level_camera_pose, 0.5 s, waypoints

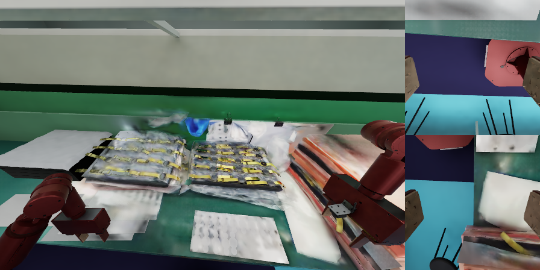R 421 417 126, -3 98 -19, 6 20 98, 74. L -416 585 140, 2 98 -19, 100 -2 1, 74. Base. Head 0 36. Camera 699, 1 57 82, 100 -1 0
R605604281497598481506520598074 L396646285502598481600498501074 B500500500 E500500

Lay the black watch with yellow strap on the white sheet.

R605604281497598480506520598074 B522512519
